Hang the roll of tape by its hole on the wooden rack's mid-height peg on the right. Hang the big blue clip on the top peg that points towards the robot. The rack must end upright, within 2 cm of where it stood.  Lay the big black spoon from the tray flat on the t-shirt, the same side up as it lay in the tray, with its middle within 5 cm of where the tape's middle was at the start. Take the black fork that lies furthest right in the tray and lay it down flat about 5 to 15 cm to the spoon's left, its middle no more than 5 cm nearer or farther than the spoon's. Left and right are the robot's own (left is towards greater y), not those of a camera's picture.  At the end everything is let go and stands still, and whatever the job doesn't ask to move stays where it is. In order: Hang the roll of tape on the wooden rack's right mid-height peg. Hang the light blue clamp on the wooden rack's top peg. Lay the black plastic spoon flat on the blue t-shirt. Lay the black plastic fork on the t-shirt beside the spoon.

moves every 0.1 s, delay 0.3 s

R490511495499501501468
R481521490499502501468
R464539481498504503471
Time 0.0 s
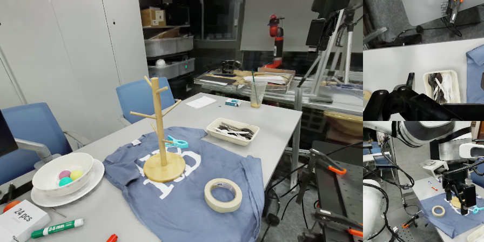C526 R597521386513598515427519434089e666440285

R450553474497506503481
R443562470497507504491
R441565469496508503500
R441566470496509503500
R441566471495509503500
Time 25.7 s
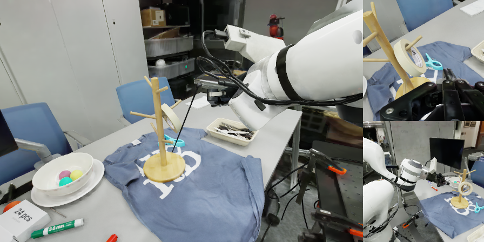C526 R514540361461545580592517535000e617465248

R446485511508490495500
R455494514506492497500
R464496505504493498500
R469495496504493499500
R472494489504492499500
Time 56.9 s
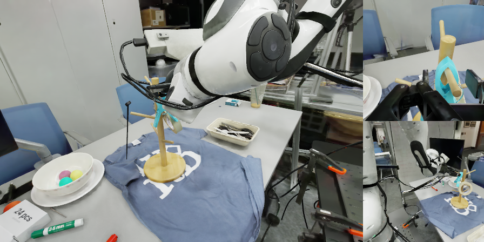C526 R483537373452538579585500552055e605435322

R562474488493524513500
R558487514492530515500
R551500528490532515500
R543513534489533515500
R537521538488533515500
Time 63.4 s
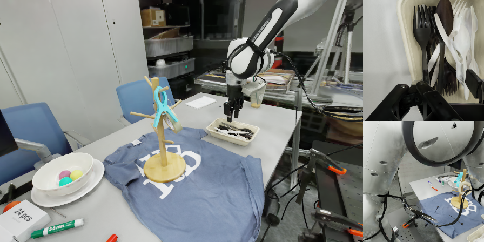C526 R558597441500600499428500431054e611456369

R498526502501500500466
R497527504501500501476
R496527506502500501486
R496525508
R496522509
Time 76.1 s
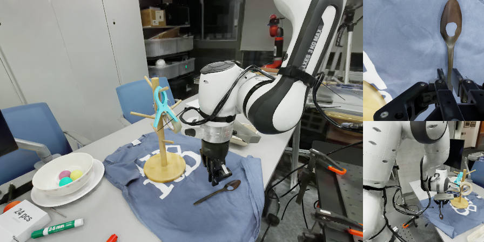C526 R521602356501600506536505407016e592449346

R539492570505526503500
R535493569505526504500
R534493570505526504500
R534493572506526504500
R533492574506526504500
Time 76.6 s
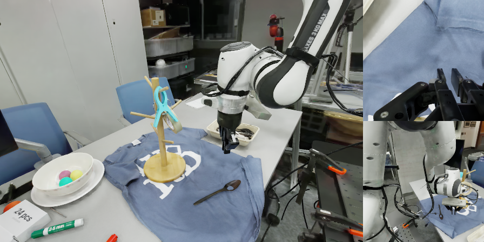C526 R538596385502599513505513401016e602443346

R531492576507526504500
R530493577507526504500
R530494578507525504500
R530498579507525504500
R530503580506525504500
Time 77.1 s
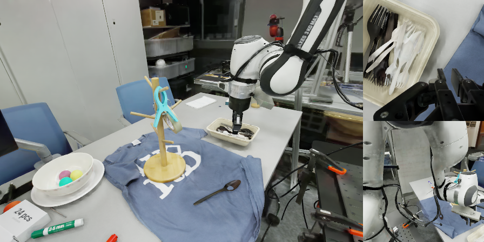C526 R553592412504598520470520407016e607442350

R523519569505521503500
R517532558504518503500
R506540538502511502500
R499541524501506501500
R495531515
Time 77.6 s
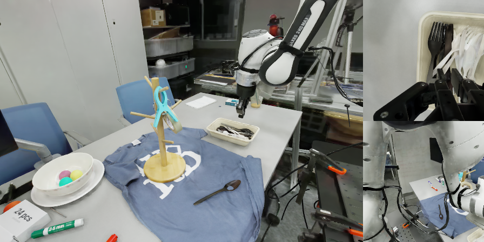C526 R567589437506596527443526422016e608445355

R494521512
R494512511
R496508511
R497507510
R498508509
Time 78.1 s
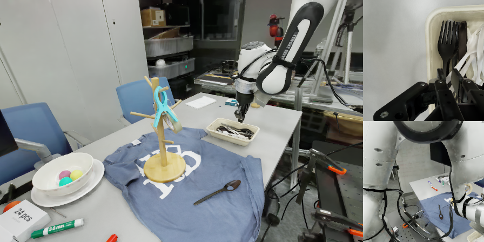C526 R567598440506596526438525425016e605451361

R498508508
R498507505
R498505503
R499502502
hold
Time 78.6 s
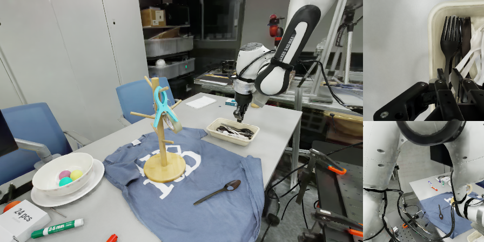C526 R567599442507596527439526425016e604452362

R500498500
R501498499
R501498498
R501498498
R501498498
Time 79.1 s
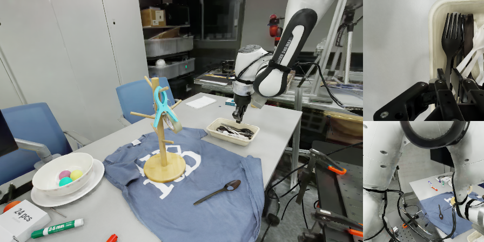C526 R566600443507596528439526425016e603453363

R501498498
R501498498
R501498498
R501498498
R501498498
R501498498
R501498498
R501499498
R501499498
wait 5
R500510500
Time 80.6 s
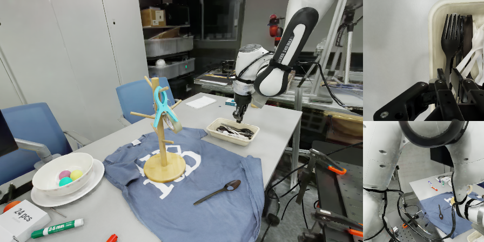C526 R566599443507596528439526425016e603453363

R499517501500498500500
R499522501
R498524502
R498525503
R497522505
R496520507
R495518508
R495517509
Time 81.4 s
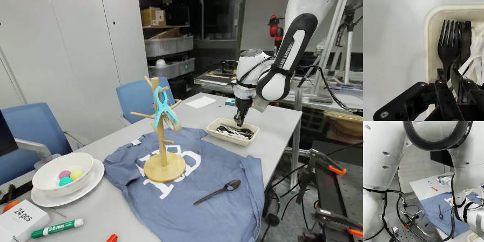C526 R567605441506596527440525424016e602455364

R495518509
R495516509
R495513509
R496511510
R496509510
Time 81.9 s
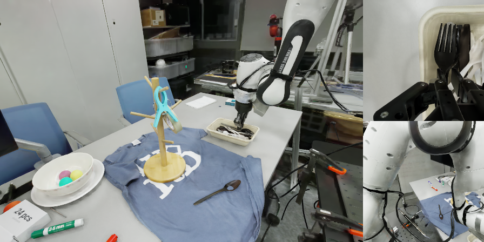C526 R567608440506596527440525424016e600457365

R496508509
R496508509
R496507507
R497506505
R498504503
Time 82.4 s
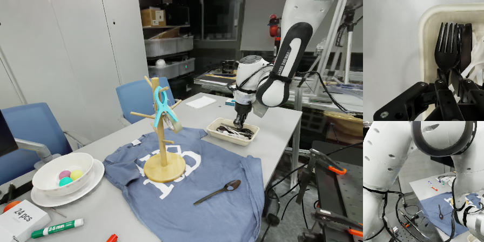C526 R567609442506596527440526424016e599459366

hold
hold
R501498500
R501498499
R501498499
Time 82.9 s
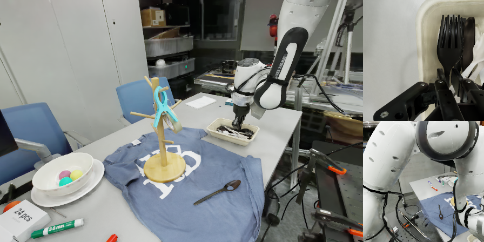C526 R566611443506596528440526424016e598461367

R501498499
R501498499
R501498499
R501498499
R501498499
R501498499
R501498499
R501498499
R501498499
R501498498
R501499498
R501499498
R501500497
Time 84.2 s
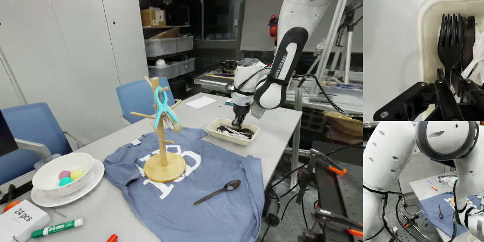C526 R566611443506596528440526424016e598461367

R501500498
R501500498
hold
R500500500500499500484
R500500500500499500484
R500500500500499500488
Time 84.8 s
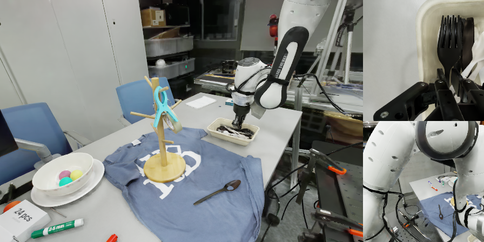C526 R566611443506596528440526424016e598461367

R500500500500500500489
R500500500500500500489
R500500500500500500489
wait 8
R500494500
R500487500
R500465500
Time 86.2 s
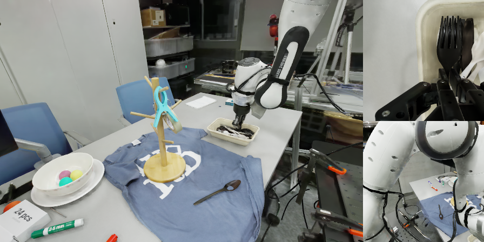C526 R566611443506596528440526424012e599460367

R501445498
R493442475498492499490
R486447451497486499490
R479468426495480499490
R476486412495476498490
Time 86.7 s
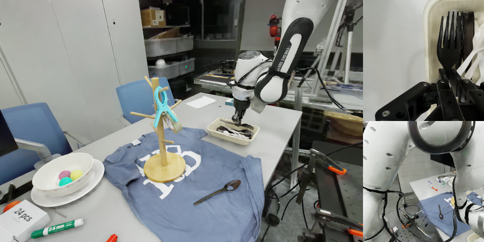C526 R565600444505595530442527423012e602454362

R475497408495474498490
R472502410496473499490
R470502413497473500490
R470502416497473500490
R469501417497473500490
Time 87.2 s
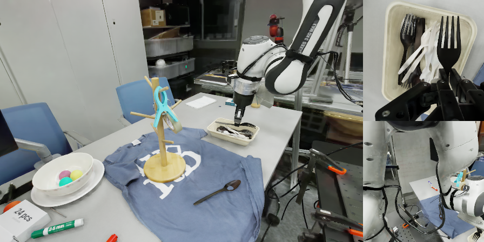C526 R554593414498597525466523409012e606443350

R468500418497473501490
R468500419498473501490
R468500420498473501490
R468501420498474501490
R466501420497474501490
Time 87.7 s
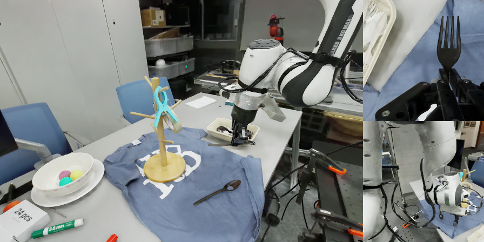C526 R542595381491598518500518402012e604440342

R465501420497474501490
R465501421497473501490
R466507423497474501490
R466513425497475500490
R473533446498481500490
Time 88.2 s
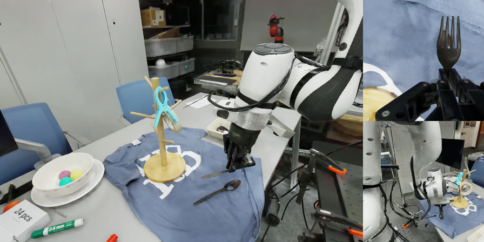C526 R530595349486598510534515407012e599440335

R477552466498487500490
R482556486498494500490
R485555497
R485544501
R485532501e464530485
